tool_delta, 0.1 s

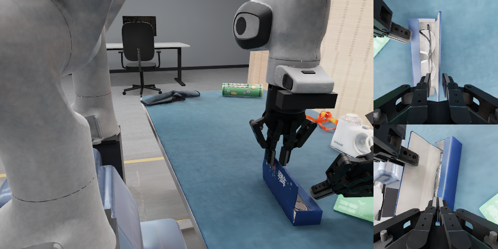R 259 296 409, -70 66 28, 72 67 20, 1. L 192 260 476, -1 100 0, -100 -1 -8, 20. Camera 353, 0 37 93, 100 0 0

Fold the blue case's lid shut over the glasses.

R499503503500500500499 L500494501500500499512
